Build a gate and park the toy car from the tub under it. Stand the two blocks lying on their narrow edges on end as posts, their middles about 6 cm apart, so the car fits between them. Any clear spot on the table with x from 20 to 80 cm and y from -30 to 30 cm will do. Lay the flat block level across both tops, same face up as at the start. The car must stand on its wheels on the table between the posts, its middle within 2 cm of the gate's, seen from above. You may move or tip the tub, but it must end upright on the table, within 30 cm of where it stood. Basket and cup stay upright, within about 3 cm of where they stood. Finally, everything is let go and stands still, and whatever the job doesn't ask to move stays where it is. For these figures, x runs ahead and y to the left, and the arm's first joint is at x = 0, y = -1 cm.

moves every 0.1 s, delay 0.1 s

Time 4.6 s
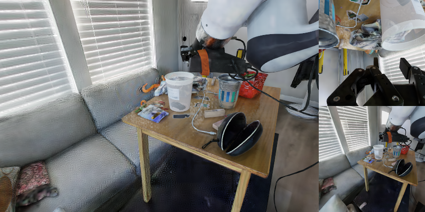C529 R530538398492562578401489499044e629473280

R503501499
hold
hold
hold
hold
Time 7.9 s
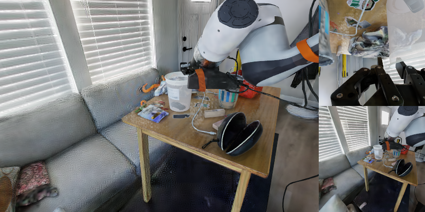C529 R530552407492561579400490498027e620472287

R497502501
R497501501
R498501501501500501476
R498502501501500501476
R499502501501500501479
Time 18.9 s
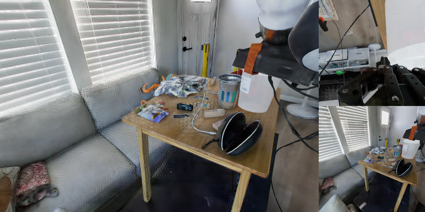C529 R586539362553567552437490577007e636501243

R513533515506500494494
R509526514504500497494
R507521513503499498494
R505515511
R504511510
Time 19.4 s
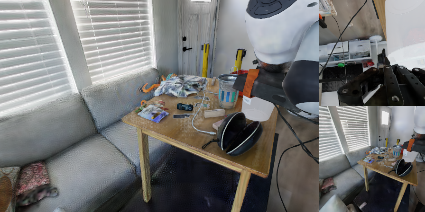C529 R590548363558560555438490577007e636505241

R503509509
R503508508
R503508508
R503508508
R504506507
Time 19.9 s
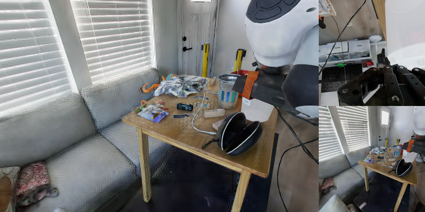C529 R590549364558560555437489577007e635505241

R504503506
R502500504
R501499502
hold
hold
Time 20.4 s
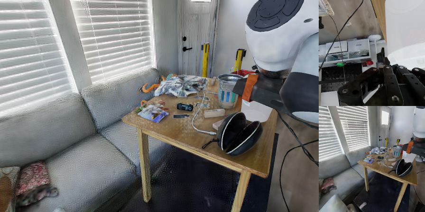C529 R591550365558559556437488577007e634507240

hold
hold
hold
hold
R499502500
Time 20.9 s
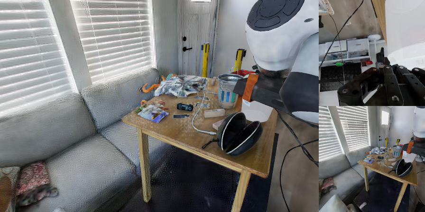C529 R591550365558559556437489577007e634507240

R499504500
R498507500
R498510501499500500494
R498511501
R499510502
R499507501
R499505501
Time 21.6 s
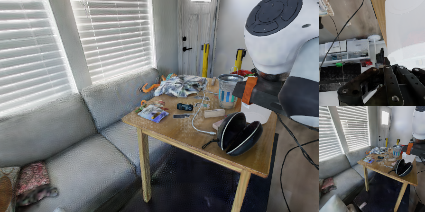C529 R591552365558559556436489576007e634508240

R499504501499501501538
R499504501499501501538
R499504501499501501535
R499504500499501501525
R499504500499501501516
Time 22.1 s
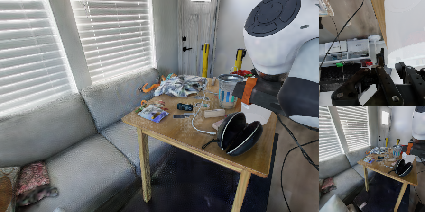C529 R591553366558559556436490577034e633507240

R499503500500501501506
R499502500
hold
hold
hold
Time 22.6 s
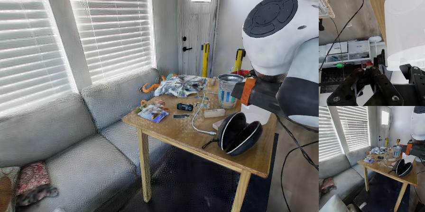C529 R590554366558560555437490577045e633506240

hold
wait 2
R498494497
R496489495
R490476489
R486464483
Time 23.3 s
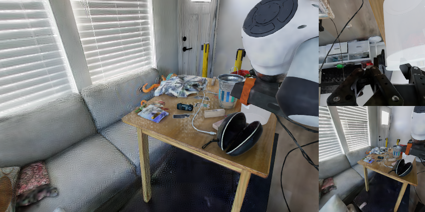C529 R589553366557560556437489577045e633506241

R479458483499499499540
R473456486498497498540
R461466499497493497540
R450477511495490497531
R439492525493487496521
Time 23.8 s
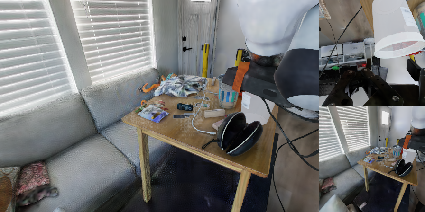C529 R578542362552562559434486573072e631504242

R428503536492485496511
R422512541492483496500
R419516542491482496500
R418520541491481496500
R418522539491481496500
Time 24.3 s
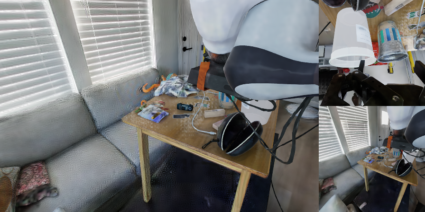C529 R553546375541565564421491560088e616496253

R420529537492481496500
R423535535492481495500
R436540529494484495500
R448544524495486495500
R465542517497490496500
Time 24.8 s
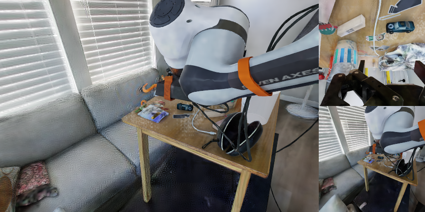C529 R527559389528570565410496544088e599490269

R477541512498492496500
R487531507499494496500
R493523503499496496500
R496512502500497497500
R498506501500498497500
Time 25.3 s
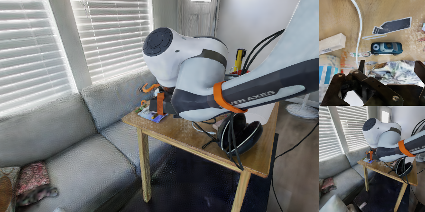C529 R520572393525572565408498538088e591492276

R498503500500498497500
R499502500500498497500
R498502500500498497500
R499502500500498497500
R499502500500498497500
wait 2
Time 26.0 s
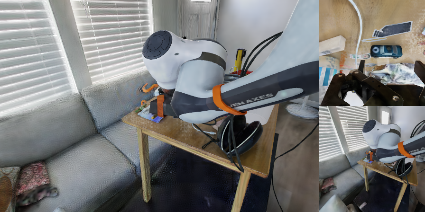C529 R520574393525572565407500537088e591493276

R499499502
hold
hold
hold
hold
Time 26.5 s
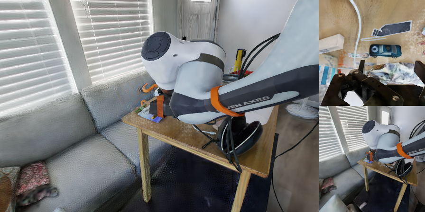C529 R519574393526571566407501536088e590494276

hold
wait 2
R502504500500501500492
R502508502500500500492
R503514504500500500494
R504518507
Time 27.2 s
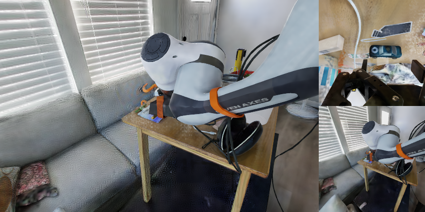C529 R519575393526571565407501536080e589494275

R504518508
R503517508
R503515507
R502511505
R502510504
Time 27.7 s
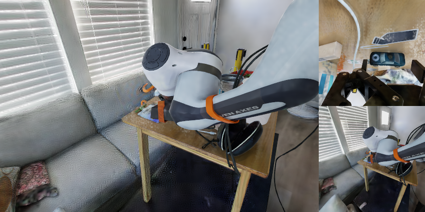C529 R520580395527571565407502537080e587496276

R502510504501498502500
R502511505501498502500
R502511505
R502509504
R502506502
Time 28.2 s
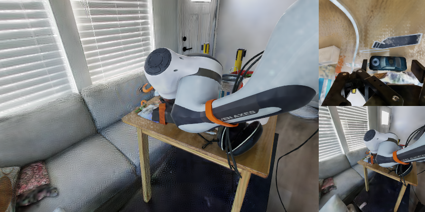C529 R521582397527571565407502536080e586497277

R501504501
R501503500
R501503500
R501503500
R501503500
R501502499
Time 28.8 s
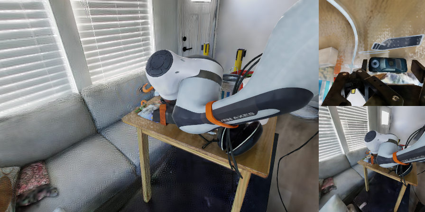C529 R521583398526571566407501536080e586497277

R501501498
R500500497
R500499497
R500499498
hold
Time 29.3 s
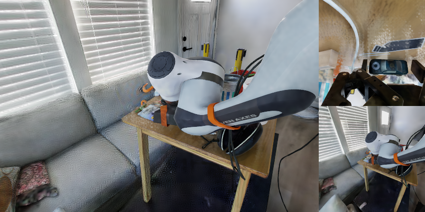C529 R521584397525571566406501535080e586497276

R501498501
R501498501
hold
hold
hold
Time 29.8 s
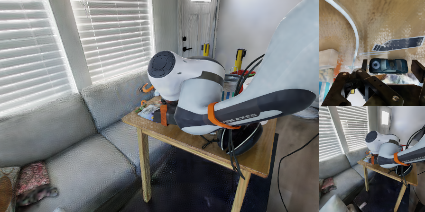C529 R521583397525571566406500535080e586497276

hold
R500500499500500500460
R501500499500500500460
R501500499500500500460
R501500500500500500460
R501501500500500500460
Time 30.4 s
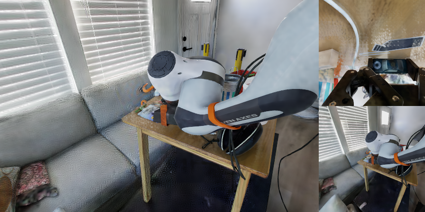C529 R521583397525571566406500535063e586497276

R500500500500500500460
R500500500500500500460
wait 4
R500495500
R500489500
R500479500496496501490
R500470500492491502490
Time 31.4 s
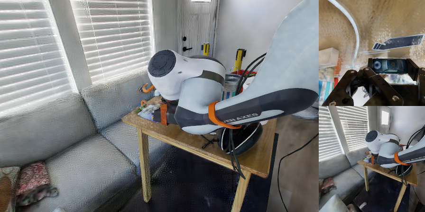C529 R521582397525570567406499535063e587496276

R500469499484482502490
R500472499476474503490
R500481498469467502490
R500490496464462501490
R499497495460459499490
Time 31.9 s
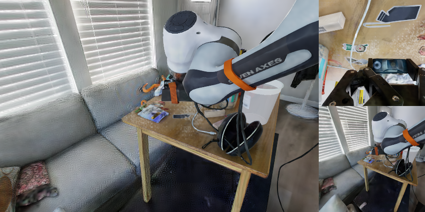C529 R521570399510581558401502514063e598484284

R496500493458456497490
R495499493461459494490
R492491495470467496490
R490482498472466495490
R492484497472462488490
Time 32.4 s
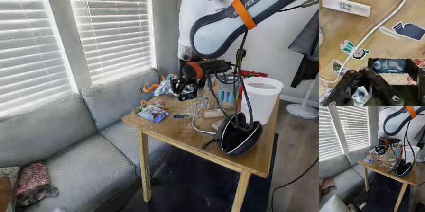C529 R523572398497599517405502470063e612472314

R493491498471456482490
R493498504475454476490
R492507509478454472490
R491514511481455468490
R489517512483456466490
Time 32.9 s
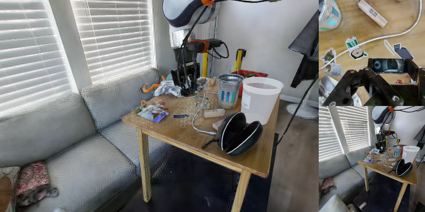C529 R525566395516597482432498427063e596481320

R489519514486457466490
R487516518489457467490
R484512520494461472490
R479508519498465477490
R477505516501473485490
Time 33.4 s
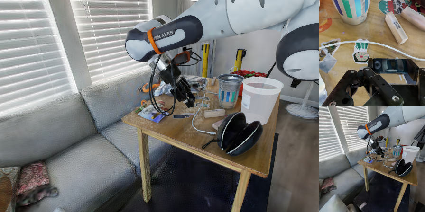C529 R528577395560577479470497405063e572508331

R483506512502482490490
R493507511501490494490
R499505513500494496490
R502500513500496497490
R502496512500497498490
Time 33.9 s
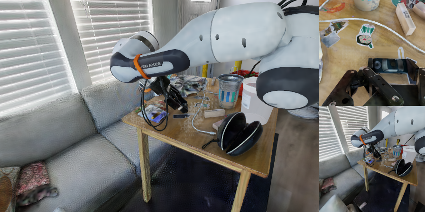C529 R523582396569572491488500401063e567521333

R501494511501497498490
R501494510501497498490
R501494509501497498490
R501495509501497498490
R500496508
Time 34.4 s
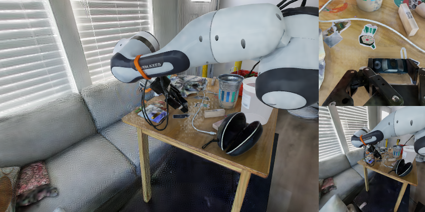C529 R524582397570571492489500401063e567521334

R499497505
R498498503
R498499501
hold
hold
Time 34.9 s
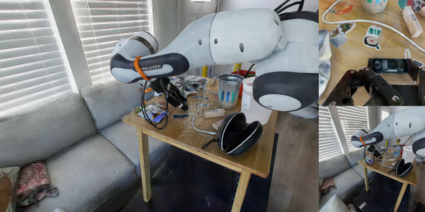C529 R524581399571570494490501400063e566523335

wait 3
R501502499
R500504499
R500507499
R500511499
R499511500
R499511500e499503501
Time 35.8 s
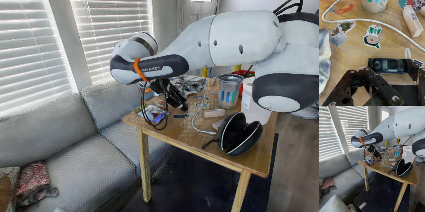C529 R524582399571570494491501400063e566524336

R498508500
R498506500
R498505500500501502517
R498505500500501502517
R498505500500501502517
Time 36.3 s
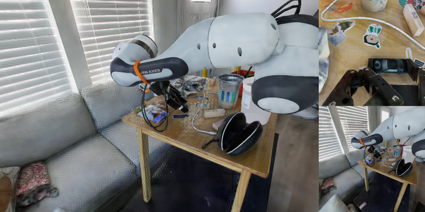C529 R524583399572569494491501400066e566524336

R498505500500501502511
R498504499
R498503499
R499502498
R499501497
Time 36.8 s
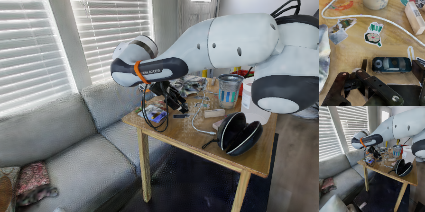C529 R523584400571570494491501400080e566525336

R499501497
R499500497
R499500497
R499494497
R499489498
R499474499
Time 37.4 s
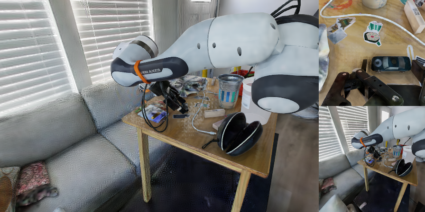C529 R523584399571570493490501401080e566524336

R500461500499499500500
R506444509499494501462
R512434519499488502462
R523436533499479503465
R526451530499479502475
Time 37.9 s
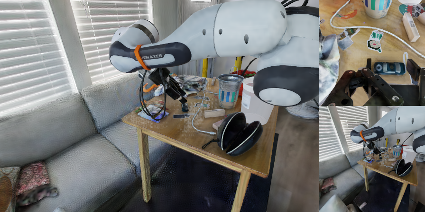C529 R523571402568573497494501400062e568519336

R536459537498472503486
R547470544497465503500e537425447
R557476553496458504500e552419450
R566485557493453505500
R573495557489450505500
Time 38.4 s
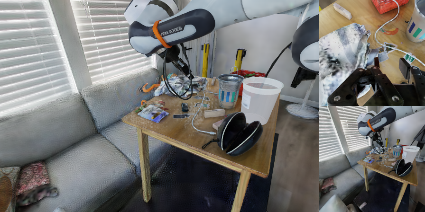C529 R532556423558578524531506405042e578498324

R573506555487449505500
R568512552486449505500
R560516549486449505500e578455517
R553517549486449504500e566469521
R545523545489454503500
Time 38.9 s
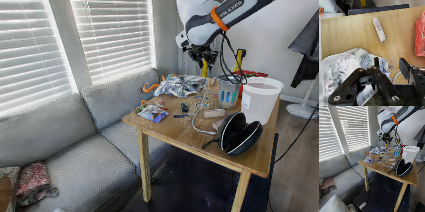C529 R556556447531586541577502436042e601478323

R538528542492460501500
R524532530494470500500
R513533521496478498500
R503528512498485497500
R499522509500490496500
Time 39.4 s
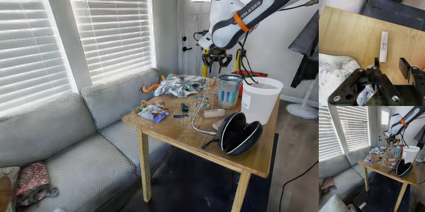C529 R569566459511591540595503467042e612474330

R499514509501493496500
R500508509501494495500
R502504510501495495500
R502501510501495496500
R502500510501495496500
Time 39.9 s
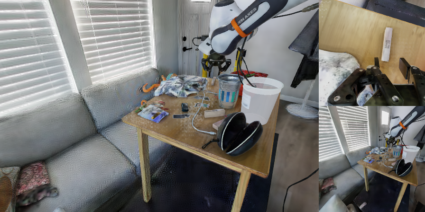C529 R568571459509591540595503470042e610475331

R502500510501495496500
R502500509501496496500
R501499507501497497500
R499499505501498498500
R498498503
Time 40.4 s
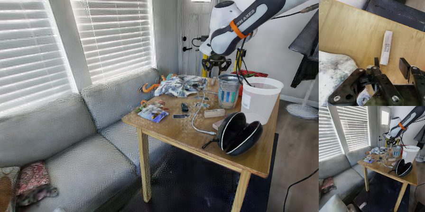C529 R569571461510591541597501474042e609476331

R499499501
hold
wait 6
R500501499500503500500
R500503499501506500500
R501510501502511499500
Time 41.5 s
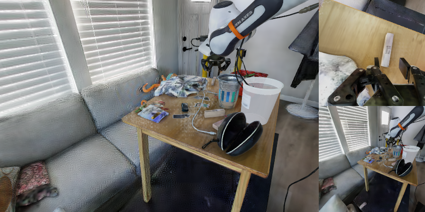C529 R568571462511590541597500474042e607477332

R502517502503516499500
R502525505503515498500
R502529507503513497500
R502526509503509497485
R501521511503506498485
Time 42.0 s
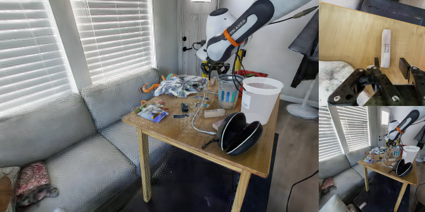C529 R569578462516590540593500462041e603479332

R501513510503504499488
R500506508502503500500
R499501506
R498499504
R498498504502502500473
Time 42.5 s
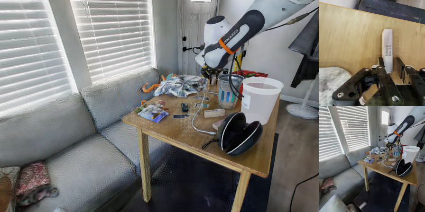C529 R570582463518590541592499460027e598482334

R498499503501502500473
R499500503501502500477
R500501502501501500486
R501501501501501499486
R501501501500500499486
